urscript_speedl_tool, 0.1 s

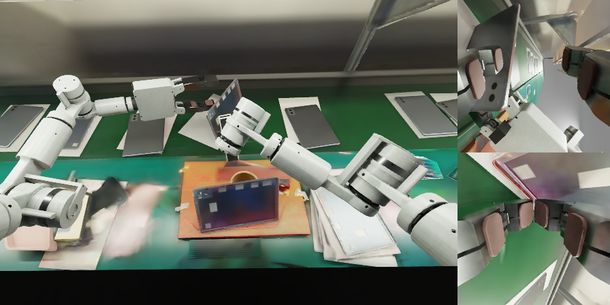R -3 731 647, 1 69 72, -14 -71 68, 14. L -63 541 682, 93 13 35, 17 -98 -8, 102. Base. Head 0 54. Camera 748, -1 81 59, 100 1 0

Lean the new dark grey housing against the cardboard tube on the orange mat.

speedl(in_tool([0.020, -0.038, -0.002, 0.07, 0.05, 0.07]), a=5) # right
rq_move(221) # right
speedl(in_tool([-0.021, -0.025, 0.022, 0.41, -0.02, 0.43]), a=5) # left
rq_move(0) # left
set_base([0.000, 0.000, 0.00])
set_head([0.00, 0.00])
